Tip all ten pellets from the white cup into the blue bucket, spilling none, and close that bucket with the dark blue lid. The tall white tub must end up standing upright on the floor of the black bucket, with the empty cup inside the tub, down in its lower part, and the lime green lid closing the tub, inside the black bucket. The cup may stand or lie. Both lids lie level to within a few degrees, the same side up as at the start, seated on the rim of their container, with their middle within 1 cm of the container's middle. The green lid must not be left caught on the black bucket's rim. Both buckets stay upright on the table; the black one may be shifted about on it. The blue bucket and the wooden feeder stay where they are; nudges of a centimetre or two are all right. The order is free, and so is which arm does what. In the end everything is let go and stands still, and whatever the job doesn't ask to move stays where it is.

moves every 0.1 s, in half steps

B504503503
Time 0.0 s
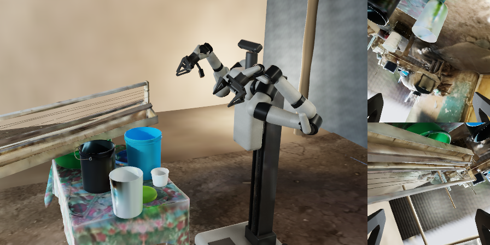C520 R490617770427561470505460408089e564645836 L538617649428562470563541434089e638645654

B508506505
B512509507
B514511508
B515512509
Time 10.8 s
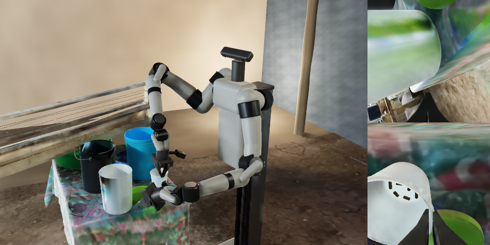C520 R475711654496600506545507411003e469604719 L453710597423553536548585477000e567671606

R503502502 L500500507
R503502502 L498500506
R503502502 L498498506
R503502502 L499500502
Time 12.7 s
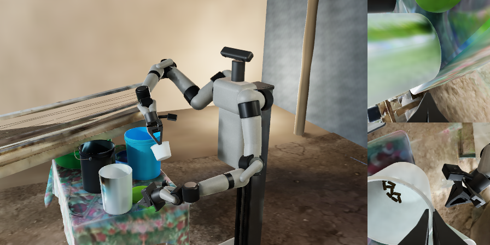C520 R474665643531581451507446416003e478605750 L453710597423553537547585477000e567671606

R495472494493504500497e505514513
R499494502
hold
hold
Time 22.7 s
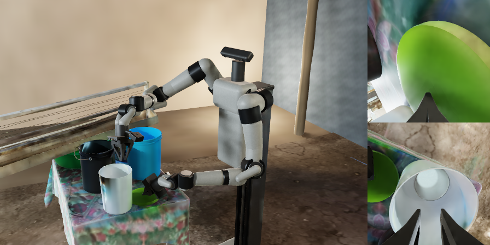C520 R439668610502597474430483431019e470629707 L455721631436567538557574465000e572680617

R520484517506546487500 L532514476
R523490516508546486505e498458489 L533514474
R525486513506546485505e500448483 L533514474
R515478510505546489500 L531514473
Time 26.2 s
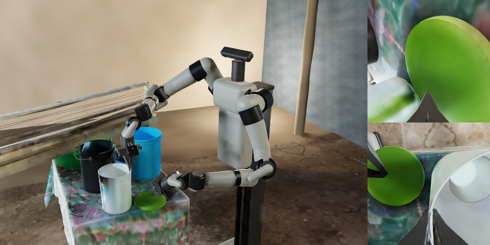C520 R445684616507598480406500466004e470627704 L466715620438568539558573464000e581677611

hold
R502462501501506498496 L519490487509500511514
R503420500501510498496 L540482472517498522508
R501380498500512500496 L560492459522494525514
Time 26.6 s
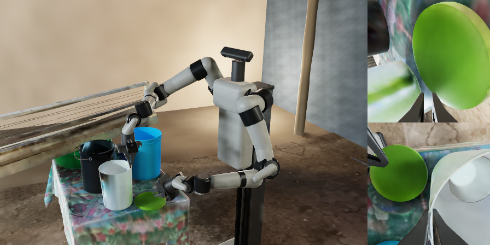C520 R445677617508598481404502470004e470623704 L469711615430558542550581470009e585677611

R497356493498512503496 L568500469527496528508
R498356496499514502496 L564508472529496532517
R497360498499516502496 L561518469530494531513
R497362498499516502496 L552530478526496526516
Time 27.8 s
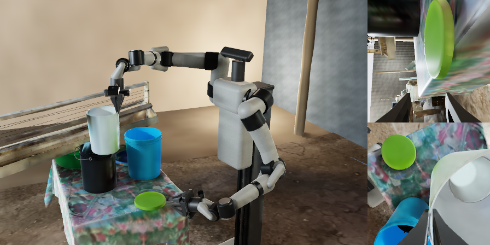C520 R430628637501598480400502502004e477585713 L486714604415521548523597497034e592681618

R429496604499520502496 L499502504
R433488595498518503496
R439496589499516502496
R466500552500510500496
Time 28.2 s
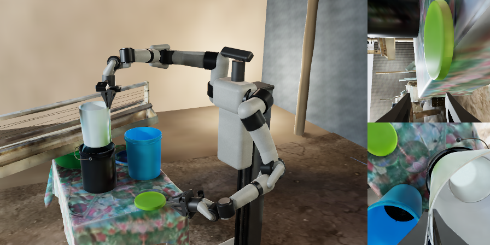C520 R418629654498598480401500513004e478584721 L486714605415522548523597497034e592682618

R490496517 Le496506509
R503492500 Le496506509
R504490498
R504490498
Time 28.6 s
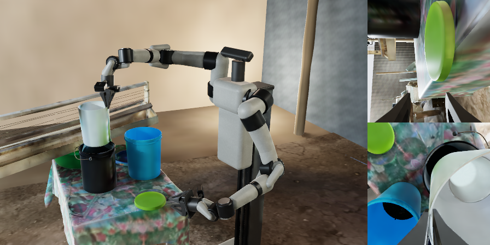C520 R417629656498598480401501514004e478585723 L485714605415521548522597497034e592682619

R503492500
R501492498
R501494498
hold
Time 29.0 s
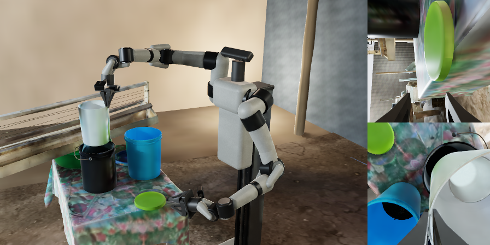C520 R417628656497598480401500514004e478584723 L485714605415521548523597497034e591682619

hold
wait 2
R497524500 L484520516
R496550502497500500496 L468542529
R497588500 L455538537
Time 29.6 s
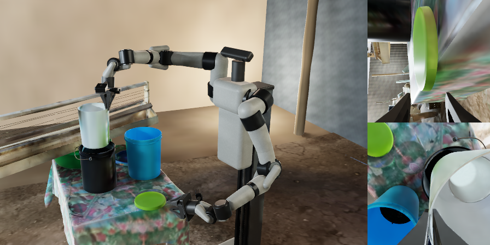C520 R417633654496597478401499512004e477588724 L483721609416523549525597497034e588684621

R497614510 L452522527
R497620510 L458504514
R501618506 L468498511
R501616506 L471496509
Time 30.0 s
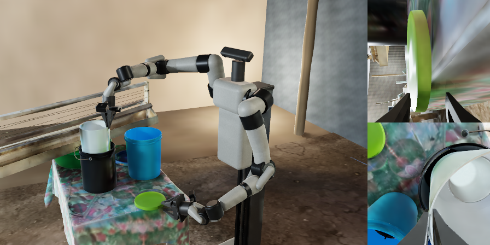C520 R417654655496598478401499513004e472600727 L477724613416523549524597497034e583684623

R501618506 L472496512e476506513
R501606506 L478492507499500502465e481506513
R502590501 L488490499500500503465
R505564496 L498496496499500502480
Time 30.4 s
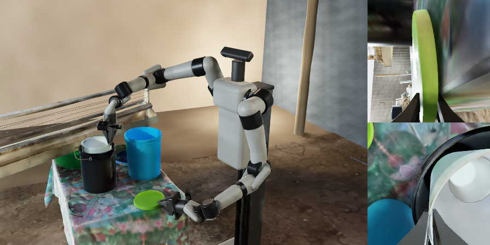C520 R416672657497598480401500515004e470610728 L472722615415520549521598497016e579685624

R501544496 L502506497498500499485
R503536492 L504510498498500496486
R500536493 L504510498498500496486
R500526497499498502514 L504510498
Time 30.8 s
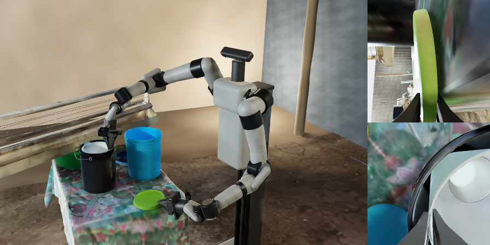C520 R417680657497598479401500514005e470614728 L472721615415519549520598498015e579685624

R500514497500498500507 L504510498
R497504498500500500505 L504510498
R497504498 L504510498
R501504496 L504510498
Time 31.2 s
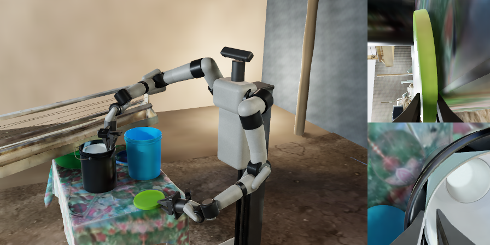C520 R416681656497598479401500514011e470615728 L472721615415519549520598498014e579685624

R501504498 L504510498
R501504498 L504510498
L504510498
L504510498
L504510498
R500462500 L504474498
R499422502 L501438498
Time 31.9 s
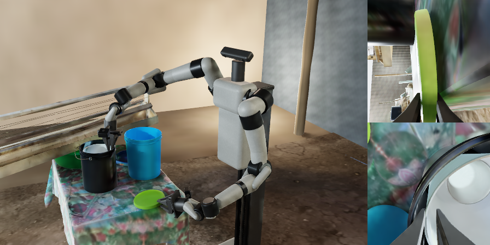C520 R417678655499598479401501513011e470613728 L472718615415522548523597496013e580686625

R497382510499498502500 L488404506
R494366523498496503500 L476390517500502503488
R500414573493482500500 L457378523500502507489
R508466613485468497500 L444382527498502506489
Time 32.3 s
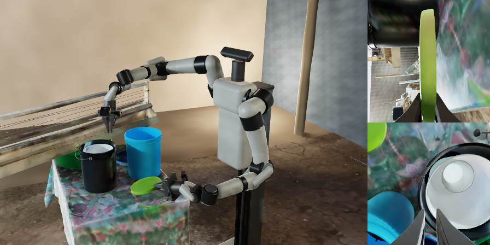C520 R418657660501596472400500499011e475600735 L467700617416524548525597494012e582686626

R511512650487468491500 L439380530498504506490
R509526656488468489500 L439374528500502507490
R518528640487464491500 L435376530500502507490
R522530635487466491500e551480563 L433378536499504509490
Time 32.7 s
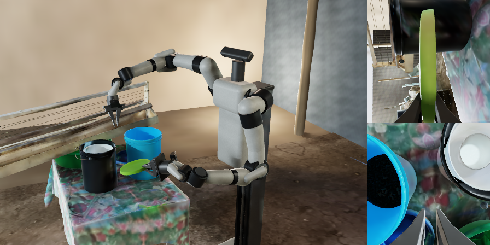C520 R420661687514592464404504471011e486595755 L455681623417526549525596491012e574684623

R523538634493470493500 L428382540499504509490
R525552638500470497500 L423386543499504509490
R533562626504472501507 L413400554499506509490e408472506
R533566619508476503507 L406418553497506508490e401466511
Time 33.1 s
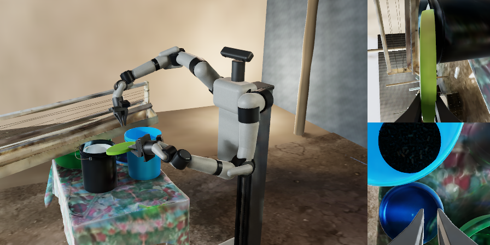C520 R425669709522592467413504451013e492592761 L442665631418525551522597488012e562680622

R533570609512478511511 L399444563498504506490
R532576606516482516507 L395456568497504508490
R538582598520484517512 L398470568499506509490
R541586588521484519509 L400474564499506509490
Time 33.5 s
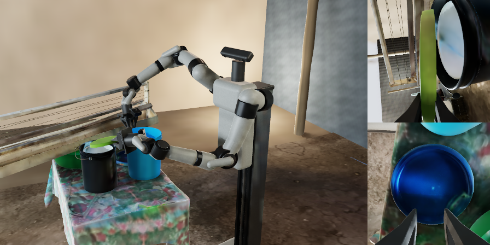C520 R432687733515597483422501438028e496590763 L420662644419527552521596483012e542671625

R540580572519488518511 L426492556500504507490
R537572563519490518507 L448506549501502508490
R517536534511496513500 L474502526503500507490
R505508511 L490492510
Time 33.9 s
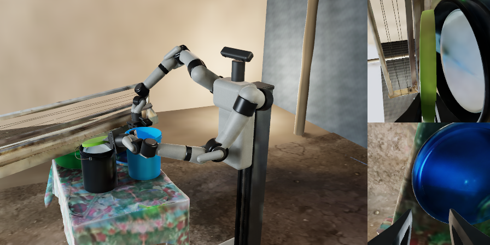C520 R440699744509599493426502433037e497590763 L411666652420526554519596482012e534665628

R492494501 L497480500
R493494500 L497482500
R494496498 L497482500
R494496501 L497482500
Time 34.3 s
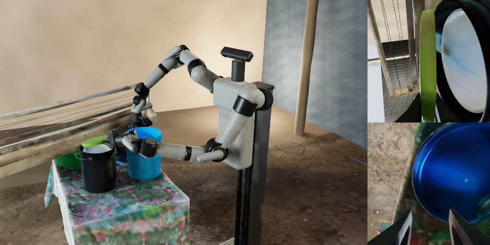C520 R439699744508599493426501433037e498590763 L411665652419525554519597482012e534665628

R496496499 L497484500
R497498498 L499490502
R498498496 L500494500
hold
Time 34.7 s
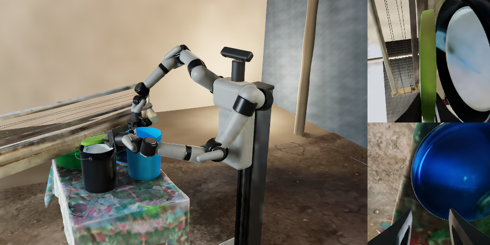C520 R439699744507600493425501433037e498590763 L410664652419524553518597483012e534665628

hold
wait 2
R513532506 L503516500
R524562514 L504534498500502503490
R538594522 L503540502
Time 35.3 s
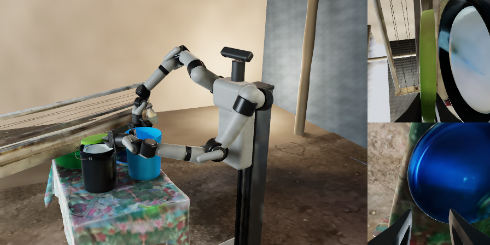C520 R440704745504600492425498434037e496592763 L410665652418521554515598485012e534665628

R541608519502500494500 L503540507
R523586509 L501526508
R513566506 L503528507
R505548506 L503524502
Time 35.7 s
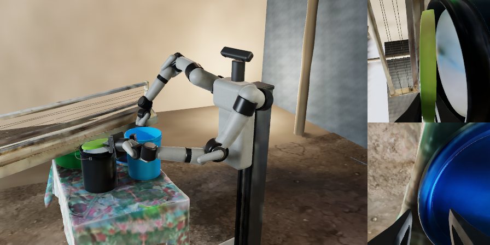C520 R443719746506599492425499434037e492600763 L410669652419522554515598484012e534665627

R505538506 L506518499
R502520504503498500463 L506516499
R502510504503498500463 L504514501
R502506504503498500478 L505514503
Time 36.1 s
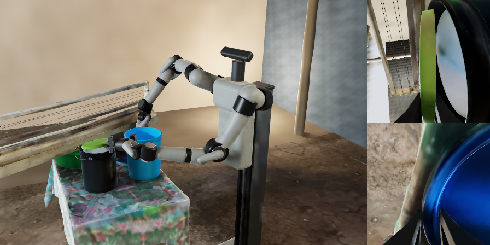C520 R443722746506599492425500434018e491603763 L410669652419521554515598484012e534665627

R504506505501498498482 L505514503
R504506505501498498482 L503510502
R507506505501498498482 L502506501
R507504505
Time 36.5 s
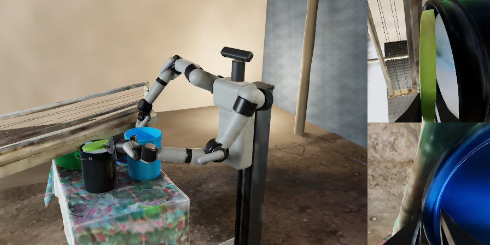C520 R443722746506600492425499434018e491603763 L411671652419522554516597484012e535665628

R505504503
R505504503
R504502505
R511478505 L500500500500500500514
R517454507501498498490 L500500500500500500507
R540434530504486498490 L516494487498502499505
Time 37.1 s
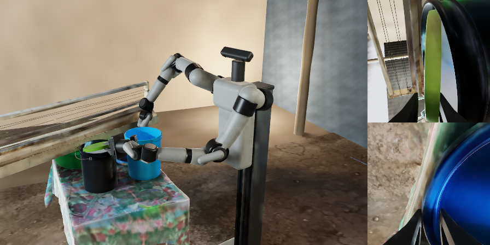C520 R446721747508599493426501433018e492600763 L411671652419522554516597484019e535665628

R545422554504478501490 L533490474
R541398556504476501490 L528482473494494484500
R530382541506476499490 L515484482489486468500
R509364519503476502490 L503474492486482461500
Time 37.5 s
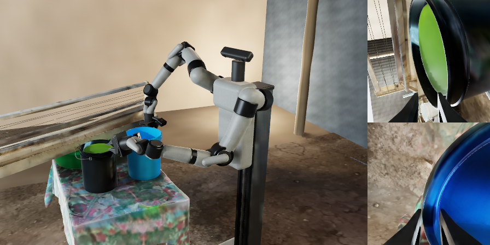C520 R456700756511599498440505420018e503584763 L416669648421539548532592477019e538668626

R506364519504478501490e557418481 L498466506484484460500
R509364519504478501490e554422475 L472480527481482457490
R516370523506480499490 L447488548481482457490
R522378503508478496490 L436496563482484463487
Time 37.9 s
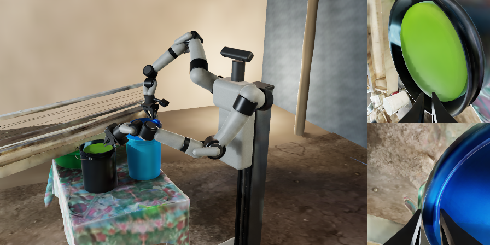C520 R458675759512599504454509411018e512571759 L410670653433568531562574472004e531661631

R507372480506474499490 L436496560484484467492
R495400431503472500490 L461492538491492481500
R495436403506474499490 L485480518
R495472374502476497490 L496486499
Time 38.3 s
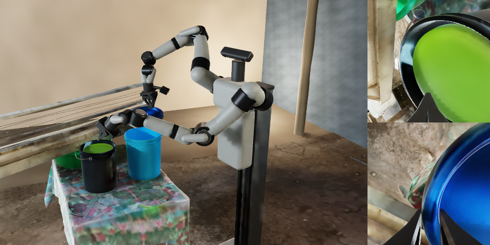C520 R457658746511599510472513405018e517564757 L403668661440576525570565470000e521651636

R492490375502480497490 L499498494e500492486
R489500380502480497490e459504489 L499500494e500490483
R492504372501478496490e447514492 L501498496
R496504387503482495490
